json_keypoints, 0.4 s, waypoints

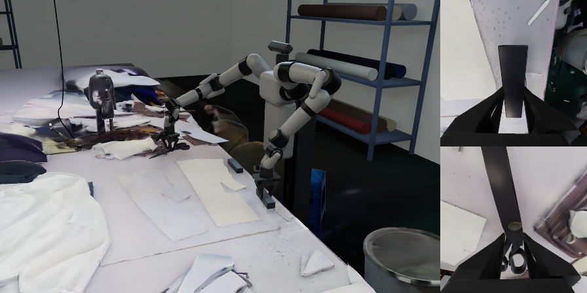R 464 -337 55, 0 0 -100, 44 -90 0, 34. L 230 363 61, 0 1 -100, -99 12 0, 35. Camera 917 1699 822, -32 -88 -34, -94 34 0
{"right": {"points": [464.0, -336.1, 175.2, 452.2, -312.5, 55.1, 475.9, -360.9, 55.3]}, "left": {"points": [229.5, 362.5, 181.0, 202.5, 366.4, 61.0, 256.6, 360.0, 61.0]}}

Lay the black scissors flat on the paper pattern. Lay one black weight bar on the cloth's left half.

{"right": {"points": [464.0, -335.8, 186.7, 459.9, -327.9, 66.6, 468.7, -345.8, 66.8]}, "left": {"points": [232.8, 360.6, 186.8, 224.9, 361.7, 66.7, 244.7, 359.2, 67.0]}}
